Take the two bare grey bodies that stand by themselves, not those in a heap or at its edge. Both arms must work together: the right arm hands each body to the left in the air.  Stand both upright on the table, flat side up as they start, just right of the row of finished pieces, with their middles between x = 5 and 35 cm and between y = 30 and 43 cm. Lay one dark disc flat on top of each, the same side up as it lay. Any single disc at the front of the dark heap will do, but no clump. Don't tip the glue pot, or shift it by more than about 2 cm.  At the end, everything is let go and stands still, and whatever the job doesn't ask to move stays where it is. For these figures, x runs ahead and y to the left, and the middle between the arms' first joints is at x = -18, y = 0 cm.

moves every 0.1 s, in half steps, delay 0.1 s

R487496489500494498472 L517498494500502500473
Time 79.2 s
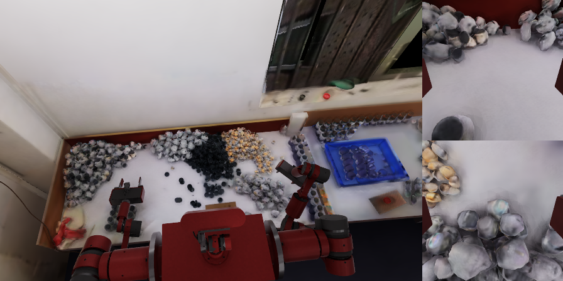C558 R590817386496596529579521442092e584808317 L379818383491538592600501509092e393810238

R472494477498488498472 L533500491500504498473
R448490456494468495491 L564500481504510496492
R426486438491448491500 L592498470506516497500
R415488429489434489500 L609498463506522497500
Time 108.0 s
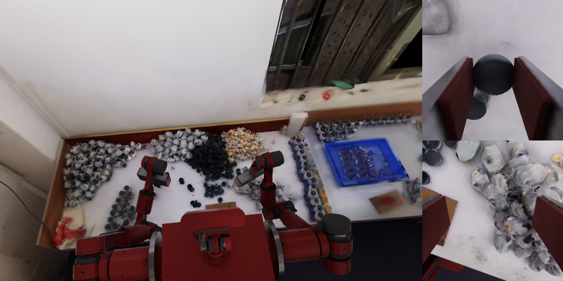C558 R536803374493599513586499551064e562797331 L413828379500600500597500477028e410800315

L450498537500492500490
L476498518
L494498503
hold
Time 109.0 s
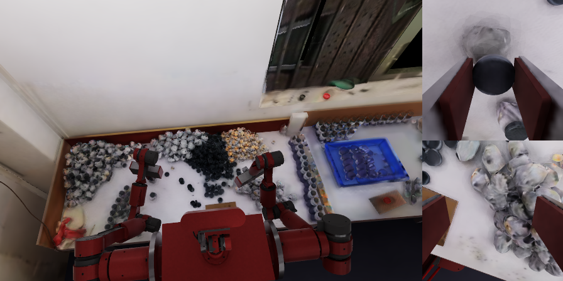C558 R536803374493599513586499551064e562797331 L404829388500600500598500483028e403796321

L499524512
L500518502
L500512500500500500516
L500504500500500500516
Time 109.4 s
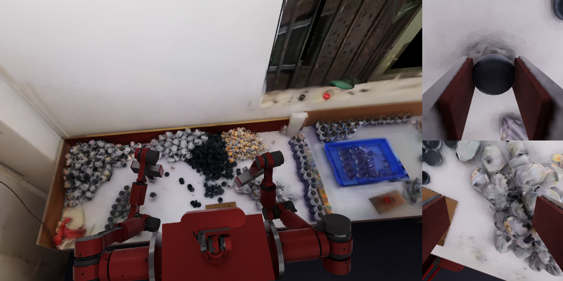C558 R536803374493599513586499551064e562797331 L404833391500600501598500483031e403796322

L500500500500500500508
hold
hold
hold
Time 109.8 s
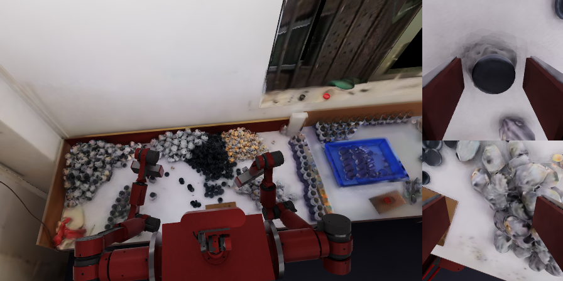C558 R536803374493599513586499551064e562797331 L404833391500600501598500483043e403796322

L500484500
L500468500
L516448502514500498500
L530432505529500495500
L530446505525500497500
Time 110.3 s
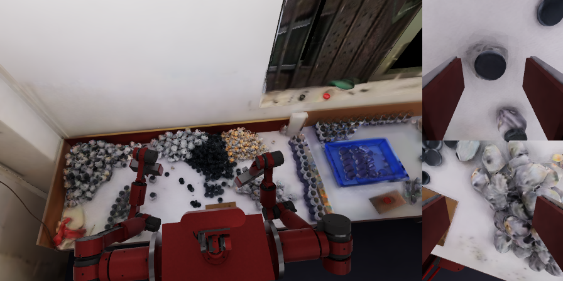C558 R536803374493599513586499551064e562797331 L405825392502600508598500482043e404796322

L526466503514498498500
L514484501506498499500
L504496500
hold
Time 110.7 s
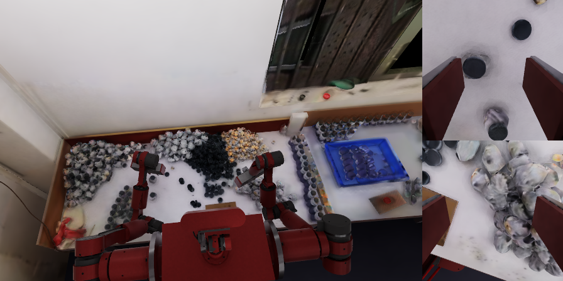C558 R536803374493599513586499551064e562797331 L410818392503598518599500483043e407797320

hold
hold
hold
hold
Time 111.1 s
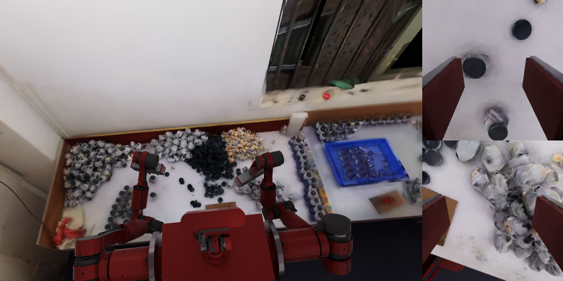C558 R536803374493599513586499551064e562797331 L410818392503598518599500483043e407797320

hold
hold
hold
hold
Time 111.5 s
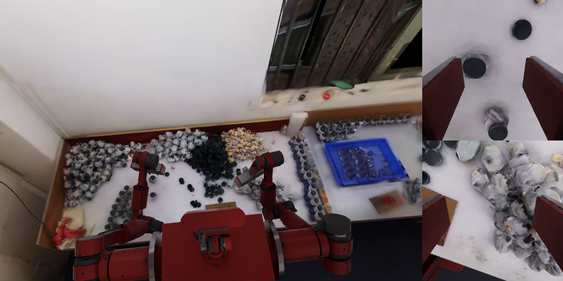C558 R536803374493599513586499551064e562797331 L410818392503598518599500483043e407797320

hold
hold
hold
hold
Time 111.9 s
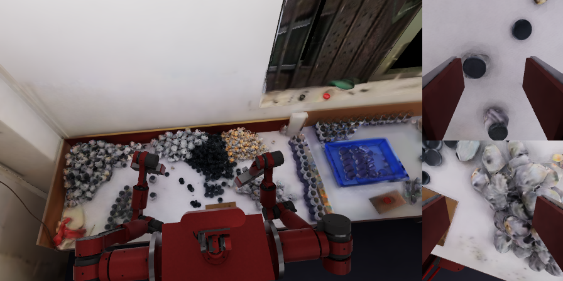C558 R536803374493599513586499551064e562797331 L410818392503598518599500483043e407797320

done
